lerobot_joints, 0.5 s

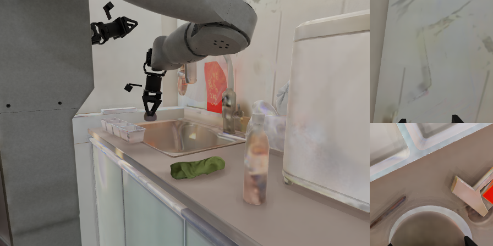R joints -67 -22 94 105 13 -16 81, 380 115 857, -14 5 -99, 36 93 0, 41. L joints -21 23 15 -150 35 18 -27, 417 347 1220, 93 21 30, 17 -97 16, 30. Camera -10 -785 1002, 51 84 -18, 85 -52 0
{"right_j1.pos": -67.5, "right_j2.pos": -22.2, "right_j3.pos": 93.6, "right_j4.pos": 105.1, "right_j5.pos": 13.2, "right_j6.pos": -15.6, "right_j7.pos": 81.4, "right_grip.pos": 46, "left_j1.pos": -21.5, "left_j2.pos": 22.9, "left_j3.pos": 15.4, "left_j4.pos": -150.4, "left_j5.pos": 35.4, "left_j6.pos": 18.3, "left_j7.pos": -26.7, "left_grip.pos": 33}

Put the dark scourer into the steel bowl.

{"right_j1.pos": -63.3, "right_j2.pos": -27.9, "right_j3.pos": 91.9, "right_j4.pos": 103.5, "right_j5.pos": 14.0, "right_j6.pos": -21.6, "right_j7.pos": 77.7, "right_grip.pos": 38, "left_j1.pos": -21.5, "left_j2.pos": 22.9, "left_j3.pos": 15.4, "left_j4.pos": -150.4, "left_j5.pos": 35.4, "left_j6.pos": 18.3, "left_j7.pos": -26.7, "left_grip.pos": 33}
